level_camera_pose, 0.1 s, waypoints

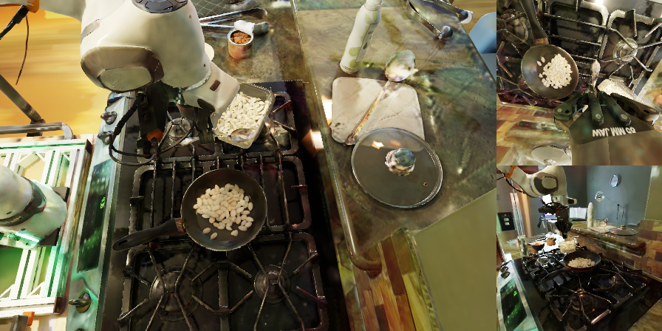R -87 603 382, 8 100 0, -24 2 97, 7. Camera 798, 0 89 46, 100 0 0
R478651345508600500476502597007

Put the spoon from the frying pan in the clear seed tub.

R489653371507600503445501584000
